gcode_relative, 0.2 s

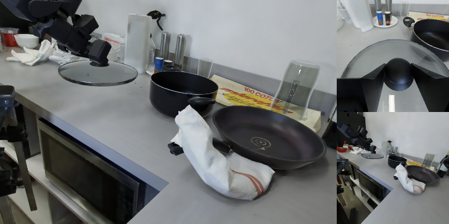R 359 214 166, 70 43 -57, 52 -85 1, 42. Camera 241 -529 350, 42 80 -43, 90 -41 12

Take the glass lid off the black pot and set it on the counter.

G91 G1 X-1.2 Y-0.3 Z-44.8 A-0.1 B-0.1 C-0.4 S0.0
